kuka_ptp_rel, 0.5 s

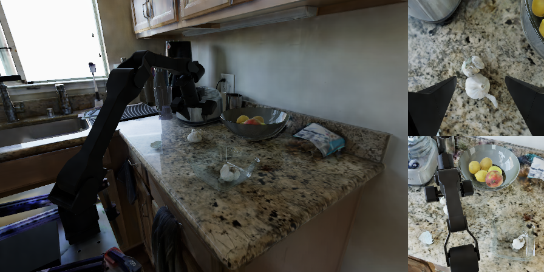R joints 27 133 123 -55 -2 -1, 488 255 98, 36 22 -91, 48 -88 -2, 74. Camera 17 -476 360, 53 77 -36, 82 -58 -3

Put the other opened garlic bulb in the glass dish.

PTP_REL {A1 1.19, A2 2.77, A3 4.04, A4 -0.37, A5 0.07, A6 -1.81}
GRIP(77.5)
